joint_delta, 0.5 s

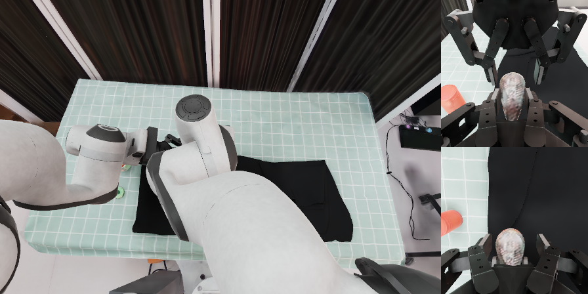R joints 66 20 -31 -127 17 142 65, 453 62 107, 0 -1 -100, -100 -6 0, 60. L joints 25 20 -20 -138 -71 122 107, 456 105 103, 4 -87 -50, -100 -5 0, 33. Camera 210 3 864, 36 1 -93, 5 -100 1

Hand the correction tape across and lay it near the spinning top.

R489398445478415439497525 L537481530461542469533468
